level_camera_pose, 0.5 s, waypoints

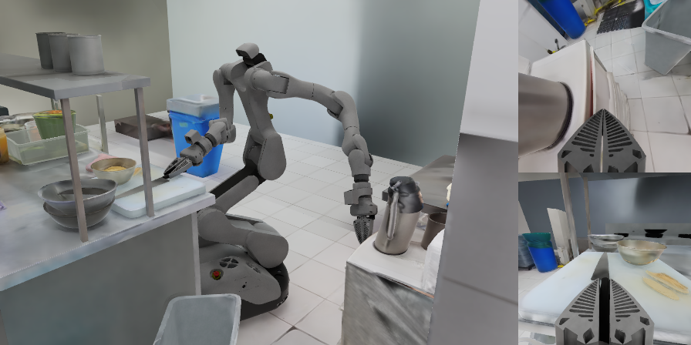R -360 633 1713, -55 31 -78, -82 0 58, 21. L 395 845 1512, 0 84 -54, -69 39 61, 0. Base. Camera 683, 0 34 94, 100 0 0
R410658678445531422418500558021 L599711628500584446431539561000 B500500500

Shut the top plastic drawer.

R410658678445531422418500558044 L597710628500583445431540561000
